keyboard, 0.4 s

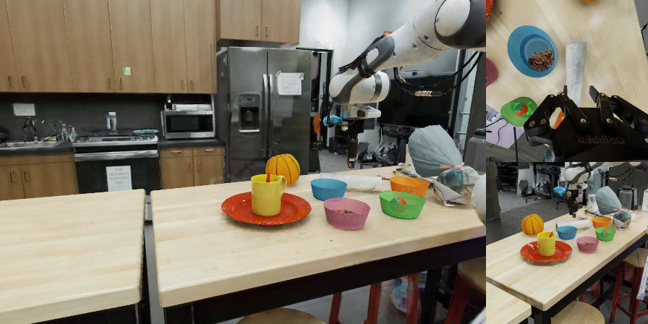R 386 242 1027, 0 100 -1, 29 0 96, 56. Camera 337, 0 22 98, 100 1 0

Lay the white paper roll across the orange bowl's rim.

> f23 q1 z22
